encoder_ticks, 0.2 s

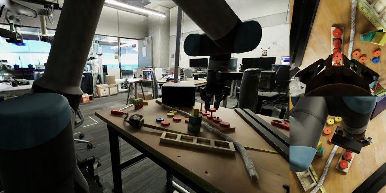R joints -197 -69 101 -123 -84 100, 610 -18 70, 4 10 -99, -89 46 1, 33. Camera -1 -319 250, 61 76 -21, 78 -63 -2
-192,1264,3196,652,1092,3190,33

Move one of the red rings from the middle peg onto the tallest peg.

-192,1257,3190,660,1092,3191,0
